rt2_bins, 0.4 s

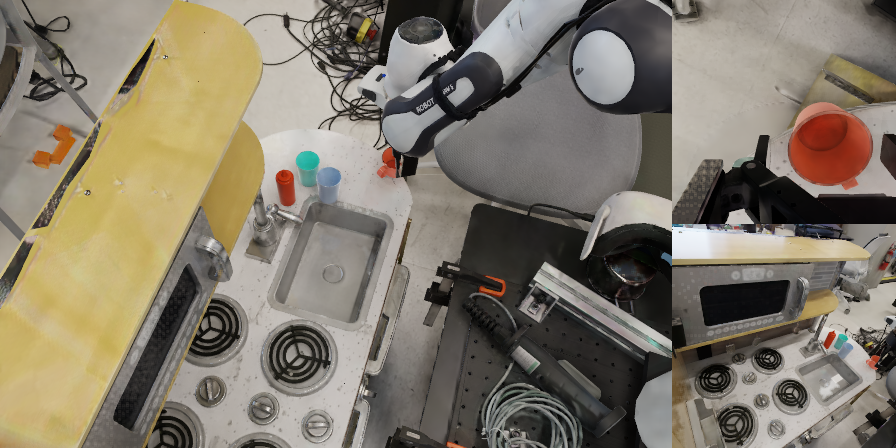R 518 -392 102, 0 0 -100, -52 86 0, 82. Camera 397 305 1090, 16 -46 -88, -94 -34 0

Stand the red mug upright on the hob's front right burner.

0 129 128 127 128 128 129 134
